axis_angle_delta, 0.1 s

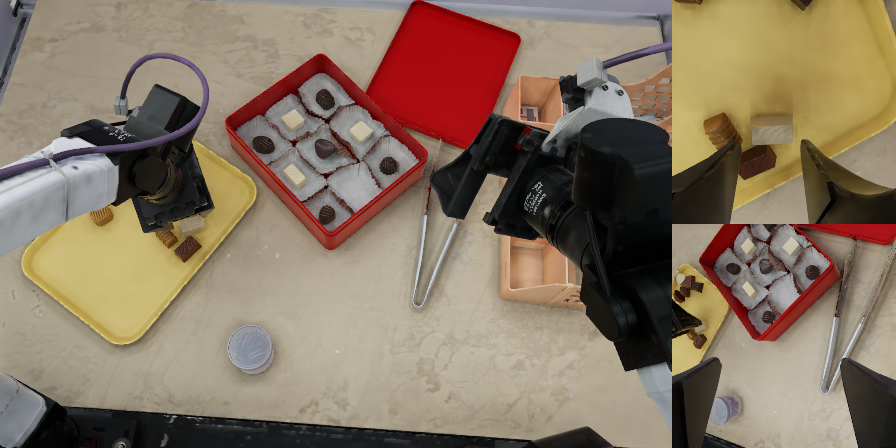R 282 -177 263, 76 34 -56, 8 -90 -43, 87. L 315 190 45, 33 10 -94, 42 -91 5, 46. Camera -3 -43 808, 38 2 -92, 7 -100 1

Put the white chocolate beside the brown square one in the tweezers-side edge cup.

right position: 0.0 0.0 0.0
left position: 0.1 -0.2 -0.3; rotation: 0.29 0.81 -0.52 0.9; gripper: 4.6
